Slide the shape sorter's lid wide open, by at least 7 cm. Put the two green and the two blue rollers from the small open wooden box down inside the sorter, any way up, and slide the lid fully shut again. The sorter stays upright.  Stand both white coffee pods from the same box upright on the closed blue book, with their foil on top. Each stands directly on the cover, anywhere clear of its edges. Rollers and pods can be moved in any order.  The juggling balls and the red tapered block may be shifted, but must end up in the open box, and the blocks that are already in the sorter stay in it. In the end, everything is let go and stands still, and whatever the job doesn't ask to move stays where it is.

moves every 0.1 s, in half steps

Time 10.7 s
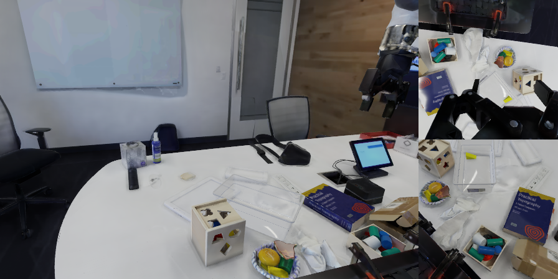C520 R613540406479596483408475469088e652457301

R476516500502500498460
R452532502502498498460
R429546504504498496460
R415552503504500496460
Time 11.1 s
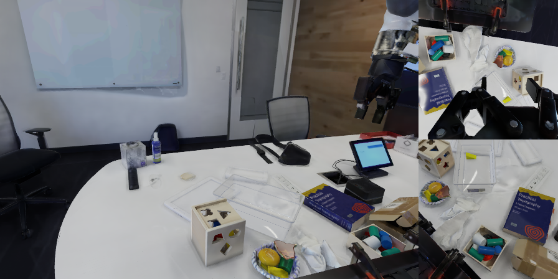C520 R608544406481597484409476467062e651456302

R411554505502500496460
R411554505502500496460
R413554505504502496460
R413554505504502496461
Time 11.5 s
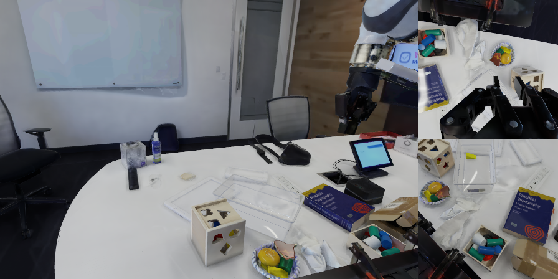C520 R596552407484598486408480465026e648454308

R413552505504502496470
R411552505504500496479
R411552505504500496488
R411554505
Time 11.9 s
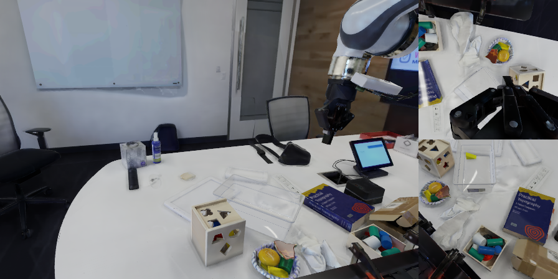C520 R584560407486598488408483464000e644452315

R411554505502502496500
R411552507
R409550508502502496500
R405548510502500498500
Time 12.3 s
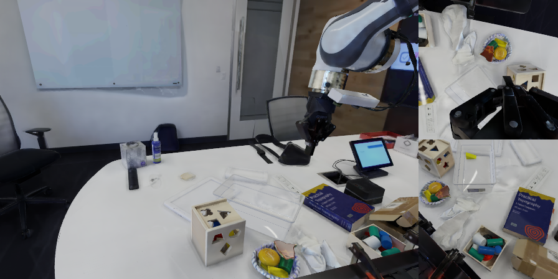C520 R573568407489599490408486463000e639451323

R405548510502500498500
R405548510502500496500
R405550512
R404550514504500496500
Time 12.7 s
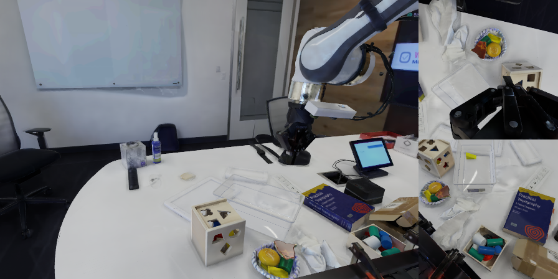C520 R561576407490599492408488462000e632451332

R406552514504500494500
R408552514504500494500
R406552514504500494500
R406552514504500494500
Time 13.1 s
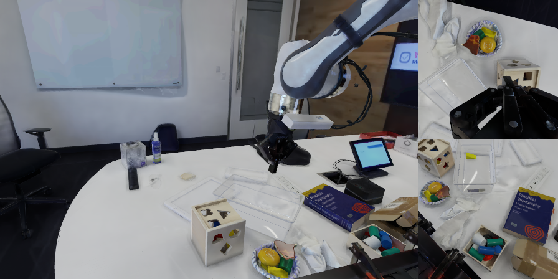C520 R549583407493600494408491461000e625453342

R404554514504500494500
R404554514504500494500
R404554514
R404554514504500496500
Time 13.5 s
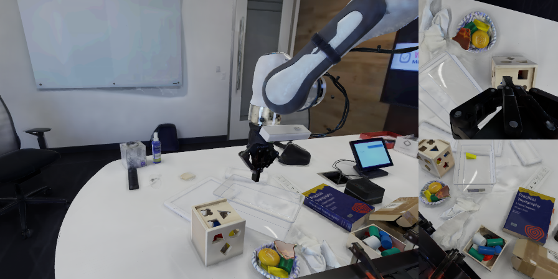C520 R538591408496600496409494460000e616457351

R404556514504500496500
R404558514504500494500
R408562514504500494500
R410564517504500494500
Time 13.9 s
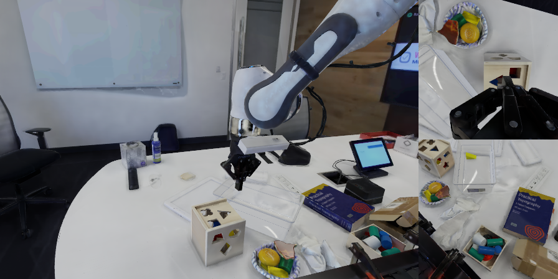C520 R526599408498600497409497458000e607463359

R420566517504500496500
R430562518
R442554519
R458536519
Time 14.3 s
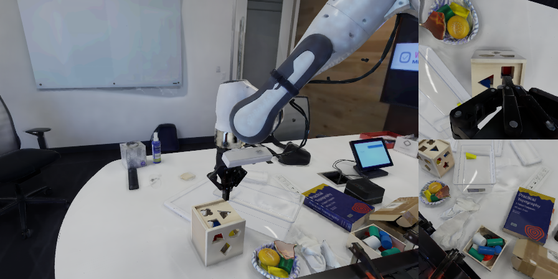C520 R517608408499600497409498458000e600470365

R466528517506502499500
R471524516506502499500
R473522514506502499500
R475520512506502499500
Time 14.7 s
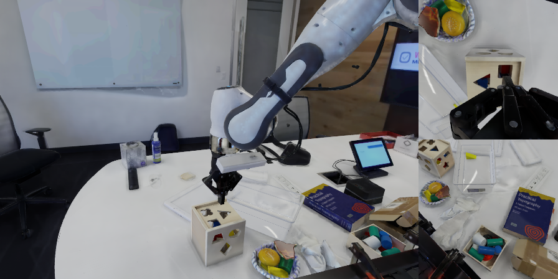C520 R514612409499600498409498458000e596473367

R477520512
R479518512
R479518512
R479516512
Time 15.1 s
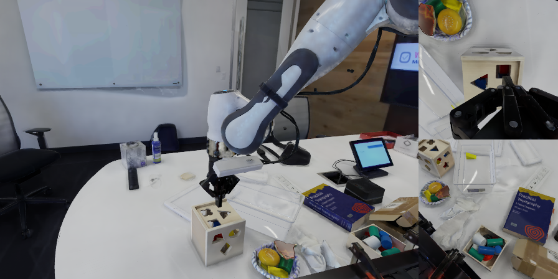C520 R512614409499600498409498458000e594475368

R483512513
R487508513
R489504511
R491502511
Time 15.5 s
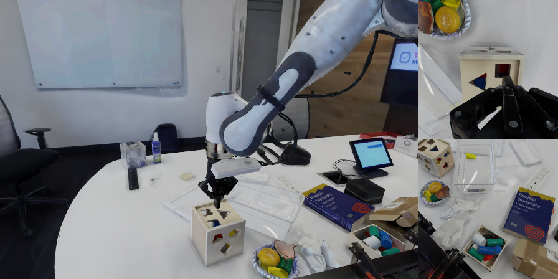C520 R511616409499600499409499458000e593477368

R491500507
R494500503
hold
hold
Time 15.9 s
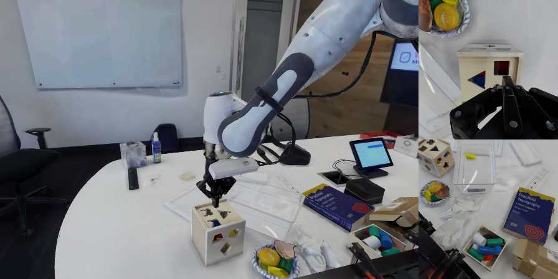C520 R510616410500600500409500459000e592477368

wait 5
R500520500
R500542500
R498562500
R496574502
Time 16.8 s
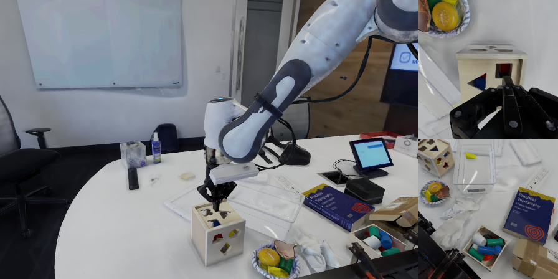C520 R511621410500600500409500459000e591480369

R494576501
R492574501
R492560503
R492548503
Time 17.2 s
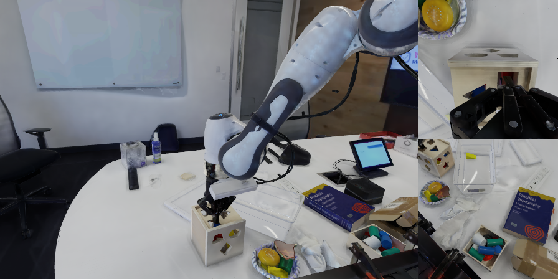C520 R511632410500600500409500458000e587486372

R492538503
R492532503
R519518516
R546508526
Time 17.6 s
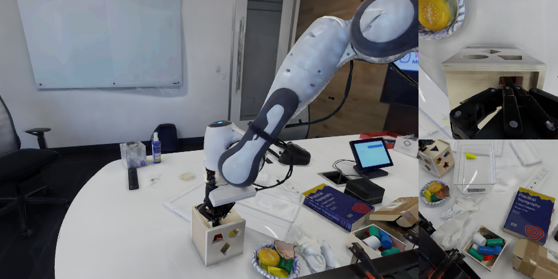C520 R511636411500600500409500459000e585489373

R569498536
R587494537
R576486526
R561478515
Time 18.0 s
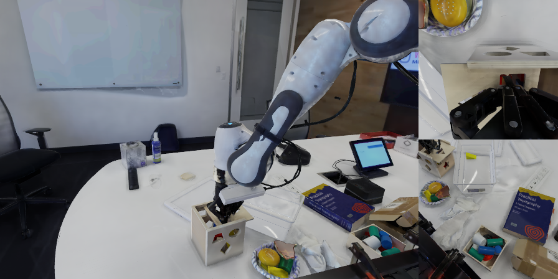C520 R519638417500600500408500460000e587489375

R540460501
R525448494
R519440492
R519434490
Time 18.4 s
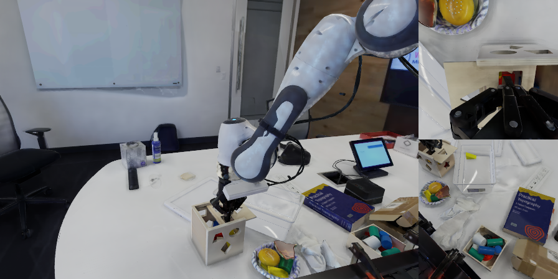C520 R521635418500600501408500460000e589486375

R497446486
R474456480
R454468476496496498500
R440478475494498498500
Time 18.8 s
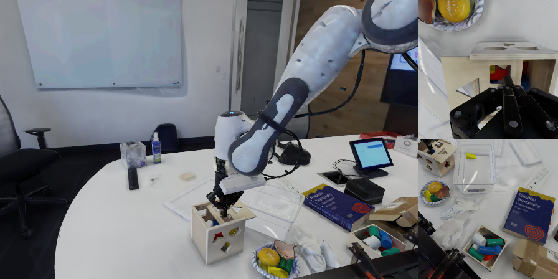C520 R517630417499600502409500458000e590484373

R430484476
R426492478
R441510481494502498500
R459524483494502498500
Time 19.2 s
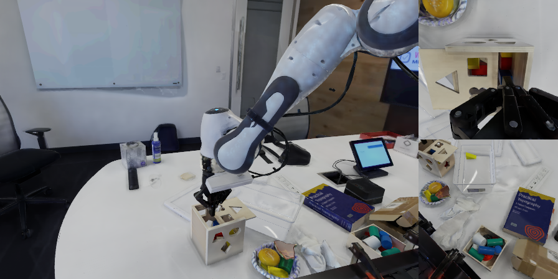C520 R507628415499600502410500457000e586487372

R479536486494502498500
R491542491494504498500
R496542496494504499500
R496540500
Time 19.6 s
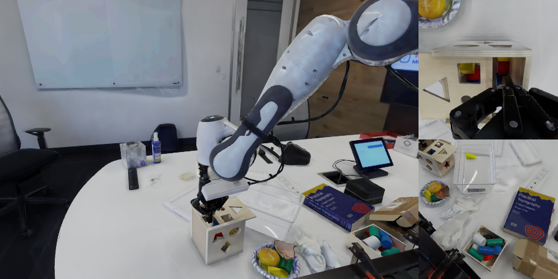C520 R506634413501600501409501458000e584491373

R517526513
R536514527
R553502539
R565494542
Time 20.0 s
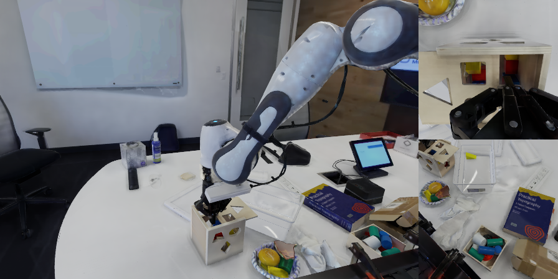C520 R509637418501600501409501459000e584493375

R575492538
R583488537
R568484522
R552480506
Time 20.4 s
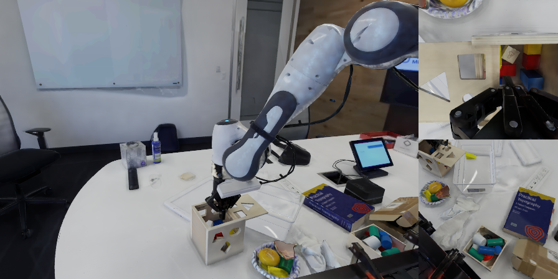C520 R517638425501600501409501460000e587492378

R537478495
R527476488
R523456488
R523438488
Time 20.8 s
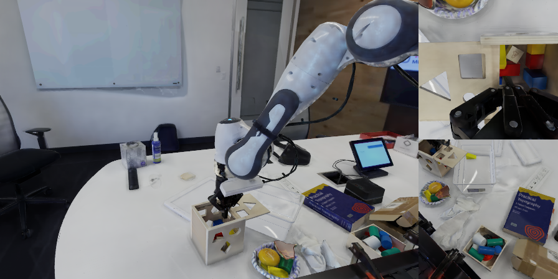C520 R519637426500600501409501459000e589491378

R517422485
R514412481
R506412472494498499500
R499414466494498498500
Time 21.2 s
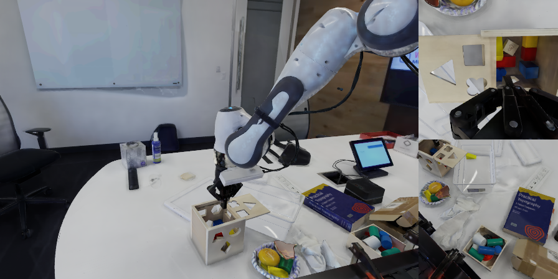C520 R518627427499600503409501459000e591485376

R505436464494498498500
R511458467492498497500
R517476469492500499500
R518486473492500499500
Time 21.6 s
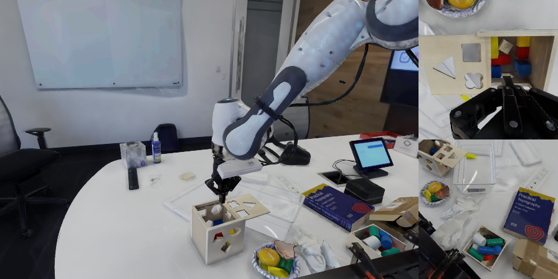C520 R516622426500600503409501459000e592482374

R518488475494500499500
R516488477494498499500
R514486481
R511486487
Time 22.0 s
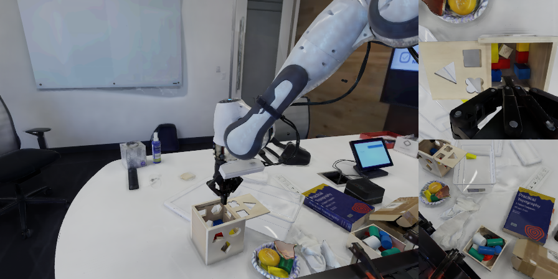C520 R518622423500600501409500459000e593481373

R507490493
R504494498
hold
R500504502
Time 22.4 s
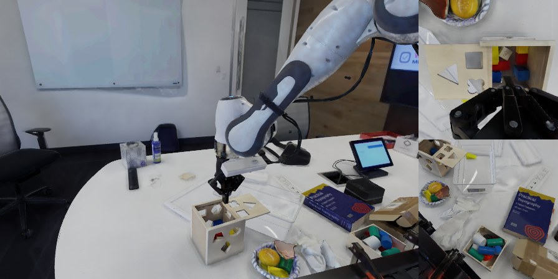C520 R519620422500600500409500458000e594479372

R498506502
R496504502
R496504502
R496504502
R496504502
R496504504
R496504504
R526508502500502500540
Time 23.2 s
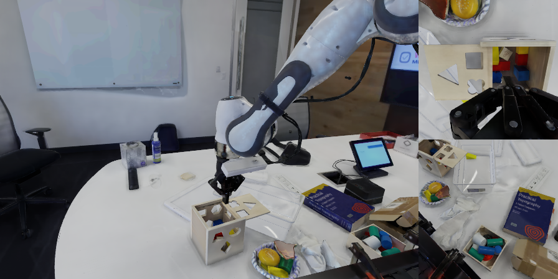C520 R519620422500600500409500458002e594479373

R556510503500502500540
R582512501500500500540
R598508500502500502535
R604498499500504504527
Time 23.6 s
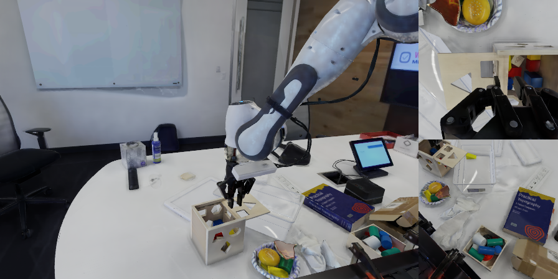C520 R529624423501600498409500459033e597478374

R607492495498508504518
R605488493494514505510
R603486491491518507500
R601486490489520507500
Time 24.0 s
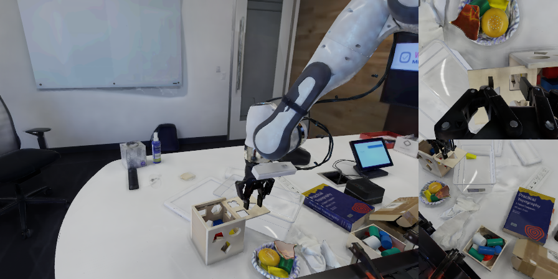C520 R545625423499600493406497466047e604475375

R601486490489520507500
R599488490489520507500
R597488490489520509500
R595488490489522509500
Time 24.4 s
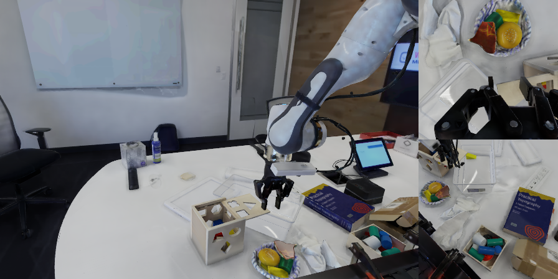C520 R560626422495599485403492477047e613472377

R597490492489522507500
R597490494491522507500
R597490492490522505500
R595490492490522505500
